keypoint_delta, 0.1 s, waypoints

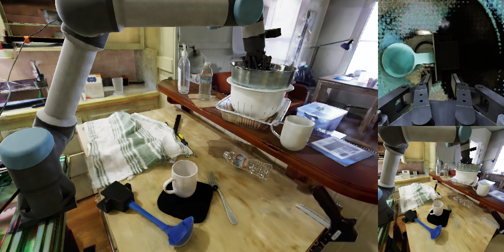R 274 149 728, 30 95 2, 37 -10 -93, 33. Camera 495, 2 46 89, 100 -5 0

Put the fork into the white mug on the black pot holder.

R477418471503500497500501506
